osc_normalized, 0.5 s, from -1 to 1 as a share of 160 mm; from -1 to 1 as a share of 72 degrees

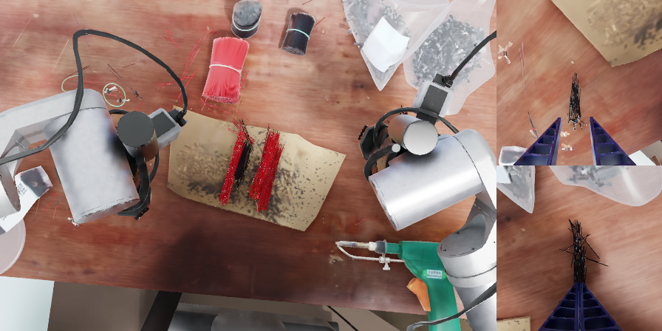R 375 -182 18, 32 -10 -94, -31 -95 0, 4. L 266 222 42, -3 4 -100, -66 -75 0, 33. Camera 237 55 867, 10 -2 -99, 11 -99 3

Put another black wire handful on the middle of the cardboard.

[-0.163, 0.637, 0.182, 0.152, -0.055, 0.051, 1.00, 0.000, 0.000, 0.000, 0.000, 0.000, 0.000, 0.38]
